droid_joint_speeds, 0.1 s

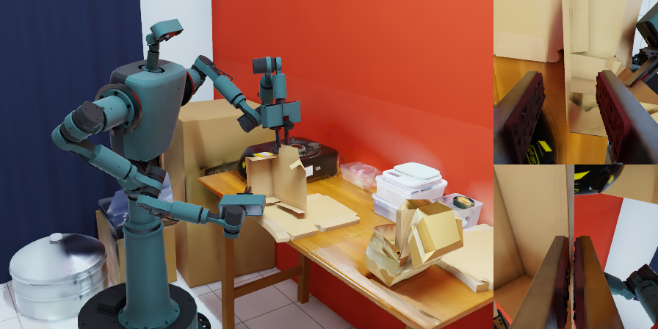R joints 141 -125 114 46 54 -90 -105, 349 77 86, -15 98 11, -99 -14 -10, 2. L joints -156 -105 134 -94 -36 129 -33, 455 147 258, 11 -9 -99, -56 -83 1, 28. Camera 962 -1614 843, -32 88 -34, 94 34 0

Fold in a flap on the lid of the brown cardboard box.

[0.00, 0.00, 0.00, 0.00, 0.00, 0.00, 0.00, 1.00, 0.12, 0.02, 0.07, -0.03, 0.06, -0.08, -0.01, 0.69]
